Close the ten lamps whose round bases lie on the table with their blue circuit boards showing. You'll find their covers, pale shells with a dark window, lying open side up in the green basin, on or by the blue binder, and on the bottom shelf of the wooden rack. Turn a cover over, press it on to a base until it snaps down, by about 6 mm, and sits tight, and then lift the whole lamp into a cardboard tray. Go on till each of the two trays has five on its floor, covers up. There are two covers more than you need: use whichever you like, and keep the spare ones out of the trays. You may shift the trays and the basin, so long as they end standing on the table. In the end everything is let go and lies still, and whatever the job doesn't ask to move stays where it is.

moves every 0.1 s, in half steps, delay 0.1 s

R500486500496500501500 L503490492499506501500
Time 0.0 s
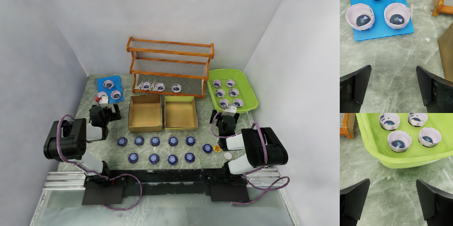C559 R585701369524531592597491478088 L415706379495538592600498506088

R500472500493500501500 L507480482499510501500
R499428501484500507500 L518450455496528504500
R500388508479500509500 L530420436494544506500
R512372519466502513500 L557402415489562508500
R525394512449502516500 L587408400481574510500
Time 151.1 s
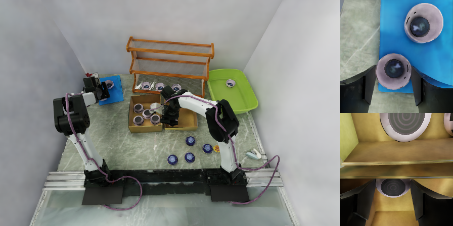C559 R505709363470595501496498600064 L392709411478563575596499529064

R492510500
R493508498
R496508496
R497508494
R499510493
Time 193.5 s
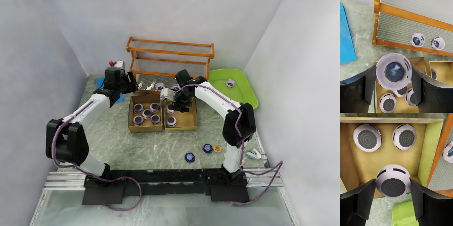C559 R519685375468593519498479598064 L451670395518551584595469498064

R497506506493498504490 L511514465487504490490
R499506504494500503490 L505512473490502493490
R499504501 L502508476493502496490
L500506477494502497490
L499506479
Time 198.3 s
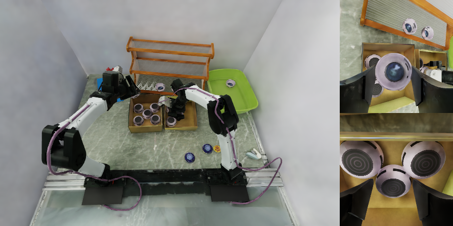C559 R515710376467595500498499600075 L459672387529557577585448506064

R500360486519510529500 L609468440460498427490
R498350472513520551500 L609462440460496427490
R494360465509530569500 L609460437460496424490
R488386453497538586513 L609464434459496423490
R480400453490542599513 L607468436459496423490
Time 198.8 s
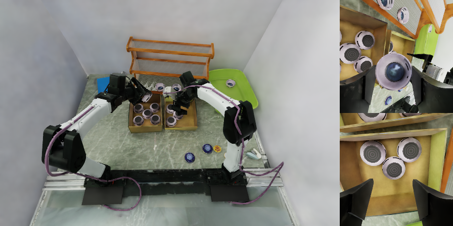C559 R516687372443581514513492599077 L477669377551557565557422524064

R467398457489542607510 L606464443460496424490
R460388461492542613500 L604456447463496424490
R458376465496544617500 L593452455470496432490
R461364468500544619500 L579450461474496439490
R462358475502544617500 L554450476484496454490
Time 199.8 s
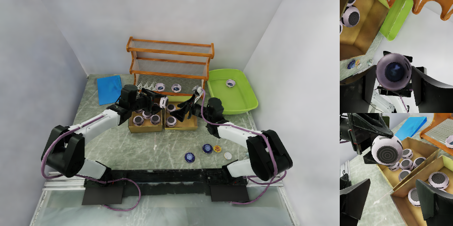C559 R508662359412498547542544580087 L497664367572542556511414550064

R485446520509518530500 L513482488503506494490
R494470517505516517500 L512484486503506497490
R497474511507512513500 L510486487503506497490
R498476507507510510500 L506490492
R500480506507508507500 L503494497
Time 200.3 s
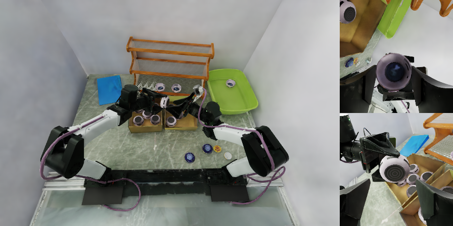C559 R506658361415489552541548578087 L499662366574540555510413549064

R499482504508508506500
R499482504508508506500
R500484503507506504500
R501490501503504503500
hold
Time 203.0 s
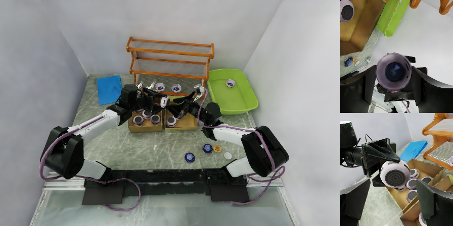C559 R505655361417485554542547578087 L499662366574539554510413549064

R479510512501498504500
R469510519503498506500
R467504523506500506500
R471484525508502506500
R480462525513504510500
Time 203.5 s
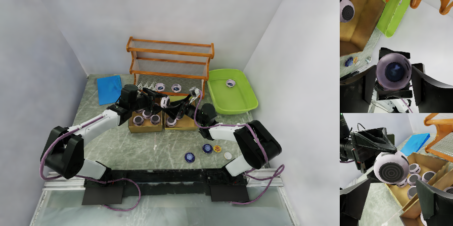C559 R501663362415490552541550577087 L499662366574539554510413549064

R487456524513504510500
R492464524511506509500
R495470521510506507500
R494470520510506507500
R495470518510504507500
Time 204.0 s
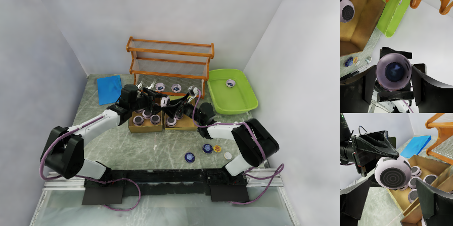C559 R500661363415487552540548578087 L499662366574539554510413549064

R495472518508504506500
R497476517508504506500
R500484511504504504500
R501492504
hold
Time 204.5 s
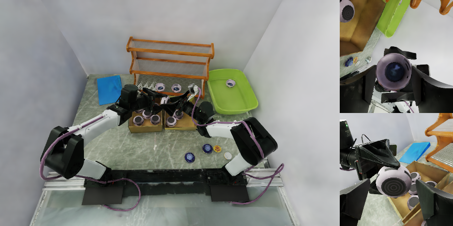C559 R499657365417483553540546579087 L499662366574539554510413549064

hold
hold
hold
R499500499500498500463
R500500500500500500463
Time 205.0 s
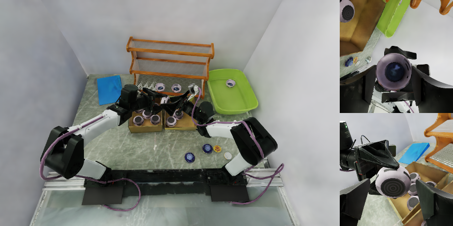C559 R499657365417483553540547579077 L499662366574539554510413549064

R500502500500500500473
R501502499500500500487
R500502500500500500487
R500502500500500500487
L499500499500500500524
L499500499500500500524
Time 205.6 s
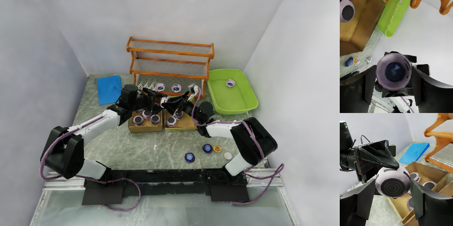C559 R499657365417483553541547579064 L499662366574539554510413549076

R510502493 L490502504500500500521
R520500489500500497490 L481504510
R540512464496498484490 L471514531507502516500
R561524439491494470490 L461526552514500529500
R577550401484492443490 L466544580529504553500
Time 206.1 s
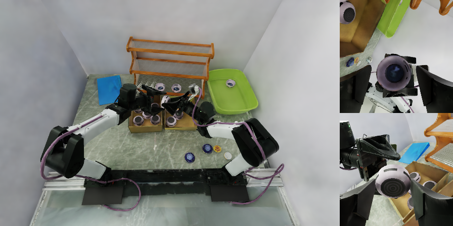C559 R502657362416485553541547578064 L496662369573541555514413547087

R583576381479488420490 L473560593540506573500
R582620360468484395490 L478574607548506593500
R585666349454484377490 L475584615553504604500
R590694336446484363490 L469586618556504610500
R601688314445482353490 L471588617557504614500
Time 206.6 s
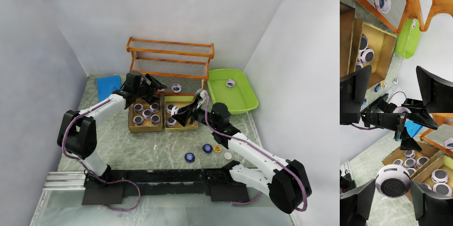C559 R513663342416527547554532577064 L494674392551555566560422518087

R619676300452480349490 L468586620559504616500
R636668300456482348490 L464580624561504616500
R639670330463486363490 L462570622560502612500
R635666373471492383490 L462556619563502606500
R613642436483504419490 L467534601556500587500
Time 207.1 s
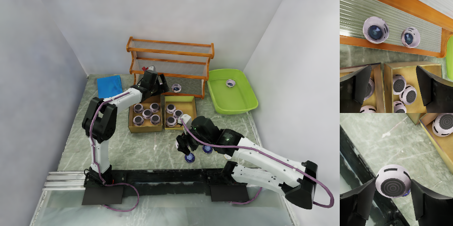C559 R523686312449582526556509582064 L492693412522555580596473493087

R584622472491508447490 L470516581551498573500
R558592483495508469490 L476494556539496549500
R537562489496504482490 L482478539532494530500
R520536495497504491490 L487472527524492516500
R516526496497502494490 L491474520517492509500
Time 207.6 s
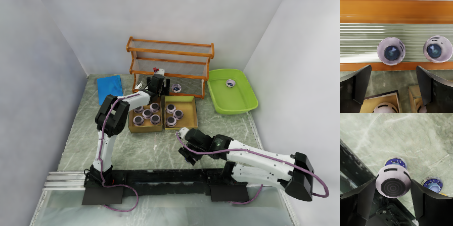C559 R530698310462589526560502580064 L489696419511546588599500488087

R519526493496502493490 L493484513513492504500
R521526491496502490490 L496488510508494503500
R523524492496502490490 L496490510508494500500
R523524492496502490490 L496492507507494502500
R523524489496500490490 L497494506506494500500
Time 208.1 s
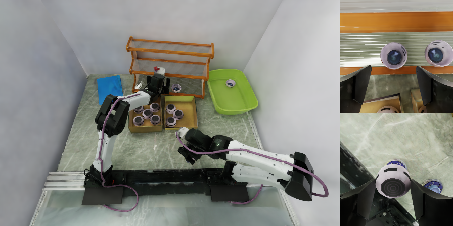C559 R529698310462589526560502580064 L489695420509543590599502489087

R521522491496500490490 L499498504
R516514493496500493490
R510508496
R507504496
R506502497
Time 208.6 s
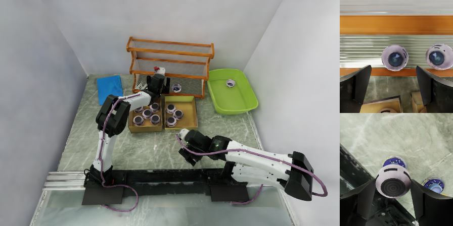C559 R531701309465590525560501580064 L488695421507542590600503491087

R506502497
R504502499
hold
hold
hold
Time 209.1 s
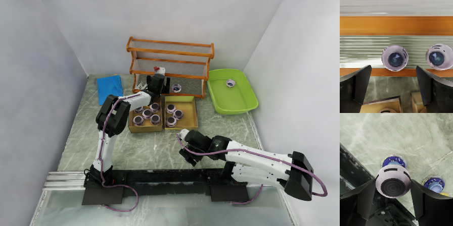C559 R532701309466591524560501580064 L488694421507542591600503491087

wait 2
R496502501 L500504503
R491506503 L501510507
R484514507 L502522517
R476520512 L505538526
R470524515501500501490 L505548531
R467524518501500501490 L505550531
R473522515500500500490 L502538528
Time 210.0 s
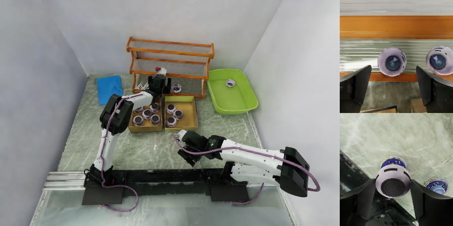C559 R531707310471593521560501580064 L491702425507543590600503491087

R479520512499500499490 L499526528
R484518510499500499490 L497514525
R487516507499500499490 L498510521
R494518503496500496490 L497506514
R497518500497500494490 L496506510
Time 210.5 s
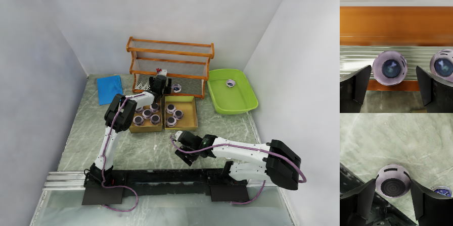C559 R530711310475595519560500580064 L491705428507542590600503491087

R503518497496500493490 L496506507
R510524493495500491490 L496504507
R516526490493500490490 L496504507
R520528486495500489490 L496504507
R520528486493500487490 L494504506
R521530488493500487490 L494504506
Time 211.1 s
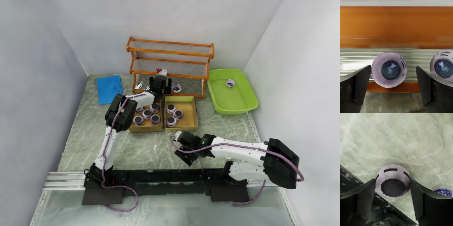C559 R530711310475595519560500580064 L491705429508542590600502491087

R521528488493500487490 L497502503
R521528488495500489490
R521528488495500489490
R521528488495500489490
R521528488495500489490
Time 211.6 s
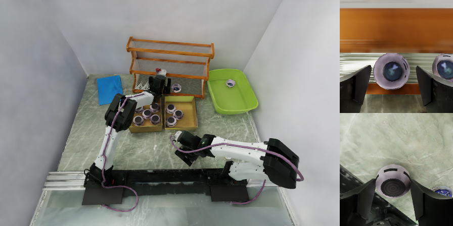C559 R530711310475595519560500580064 L490705429508542590599502490087

R521528488495500489490
R521528488495500489490
R521528488495500489490
R517520489496500493490 L501500499500500500463
R514510492499502496490 L501500499500500500463
R508480503504498504490 L500500500500500500473
R504452513510496513490 L500500500500500500486
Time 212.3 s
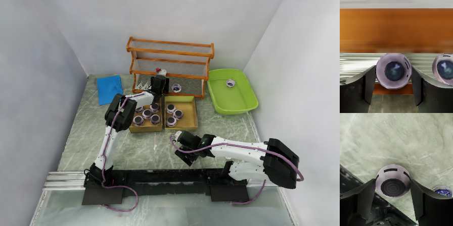C559 R530711310475595519560500580064 L490705429508542590599502490064

R502412540517484517490 L499500499500500500486
R496378565521474522490 L500500500500500500486
R490358596521460513490
R485350614521448507490
R488376623518438499490
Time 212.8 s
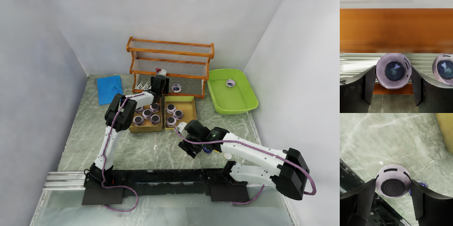C559 R530689326465590527550494586064 L490705429508542590599502490064

R493406626517432492490
R495454630516428490490
R490482640517428495490
R486500636518432499490
R482502631518438502490
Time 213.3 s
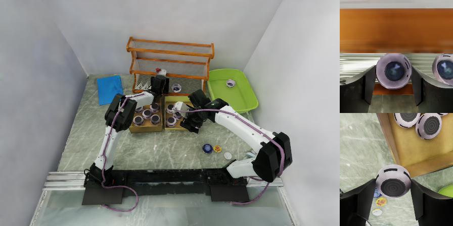C559 R532686349465592519523488597064 L490705429508542590599502490064

R475492604520448506490
R473480584520460509490
R475474555518472510490
R478470538515480510490
R480470528513486510490
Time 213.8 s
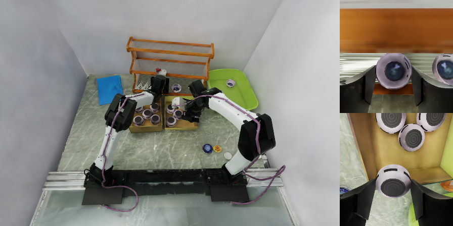C559 R531689361463592516501484599064 L490705429508542590599502490064

R480472525510492510490
R481472524508494511490
R483474522508496511490
R483474522508496511490
R485476520507498510490
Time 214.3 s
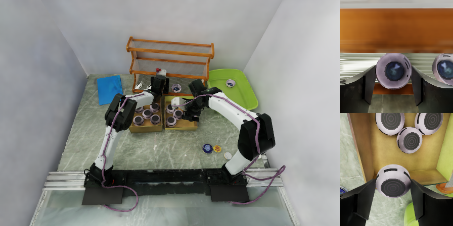C559 R530688363461591516499482598064 L490705429508542590599502490064

R488482514506498506490
R493492507
hold
hold
hold
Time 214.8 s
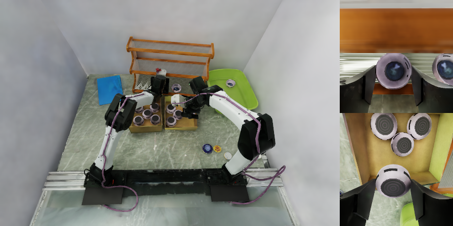C559 R529686365458589518498480598064 L490705429508542590599502490064

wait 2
R500510497497500500490 L500494497
R500518497494502497490 L500488494
R500544497489502494490 L497470489
R500566497483502491490 L498452483
R501588496478502488490 L495428472
R502598493476502487490 L492404460
R503588492478502488490 L490384443
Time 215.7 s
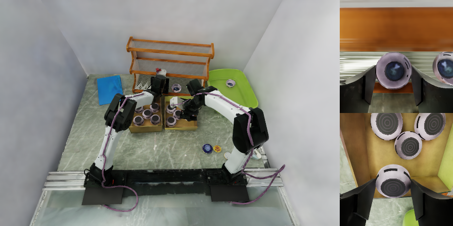C559 R529700365463593507498492600064 L489701427508543590599503490064

R504572493482502490490 L491378431
R504548493489502491490 L489386419500498497490
R503532494493502493490 L486396413496496496490
R503520494496502496490 L465408414490494490490
R504514496496502496490 L447412415485492481490
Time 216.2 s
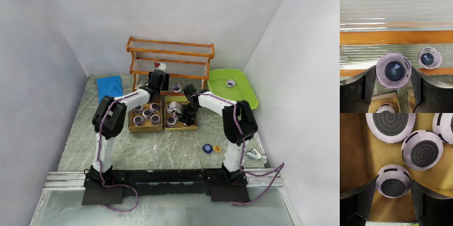C559 R529709365466594501498498600064 L489680415511541591599500488064

R506512494496502496490 L410432415479492473490
R506510492496502496490 L386450410475494466490
R504506493 L353478405471492461490
R504504493 L344496401470494460490
R504504493 L369504404473498460490
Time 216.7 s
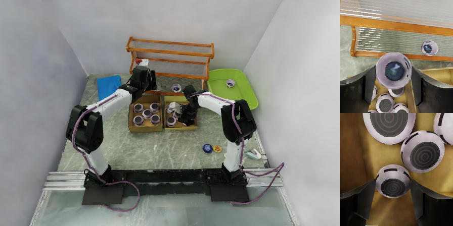C559 R529710365466594501498498600064 L464671401513548587598480496064

R504504490 L396508409475504463490
R504504490 L442508428479506470490
R506504492 L473512443483508477490
R507504493 L498512458486508486490
R507504493 L508514465489508488490
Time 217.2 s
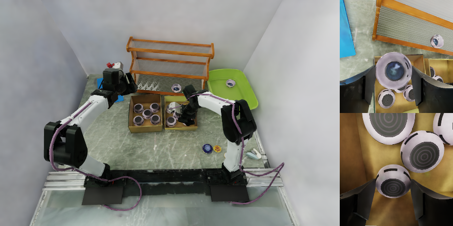C559 R529710365467594501498498600064 L452670394520552583594467498064

R506504492 L508510470490504493490
R504504493 L505508473493502493490
R504502493 L502506476493500496490
R503502494 L500506477493500496490
R503502494 L500502480
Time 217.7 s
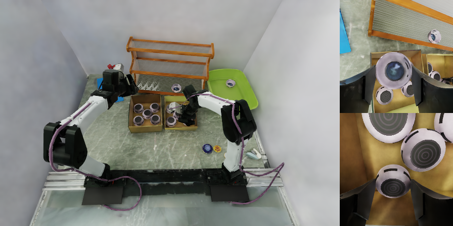C559 R529710365468595500499499600064 L453671392522554582594465498064

R501502496 L500502486
L499504493
L499504499
L499504501
hold
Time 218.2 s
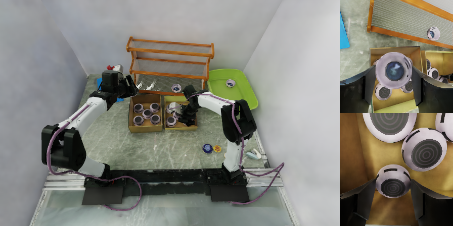C559 R529710365468595500499499600064 L453671390523555581593464498064

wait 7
R499502501
R499504501
R499508501499498499490
R497510503
R499510504499500499514 L504500499500500497490
